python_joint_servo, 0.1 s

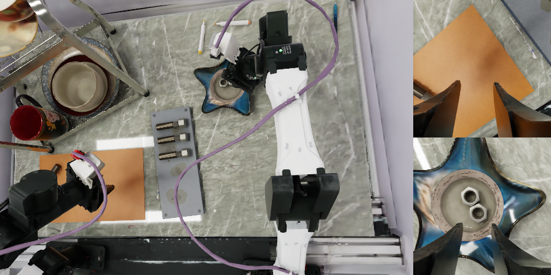R joints 4 146 133 -59 -39 -61, 540 -176 64, 20 66 -72, 96 -29 0, 40. L joints -27 68 45 -34 5 4, 239 168 110, 45 -34 -83, -55 -83 4, 45. Camera 304 -194 707, 10 15 -98, 3 -99 -14
right.servo_j([0.077, 2.553, 2.326, -1.025, -0.687, -1.068])
right.gripper.move(0.040)
left.servo_j([-0.476, 1.192, 0.788, -0.593, 0.089, 0.072])
left.gripper.move(0.045)

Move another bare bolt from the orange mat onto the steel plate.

right.gripper.move(0.039)
left.servo_j([-0.404, 1.067, 0.704, -0.669, -0.047, -0.110])
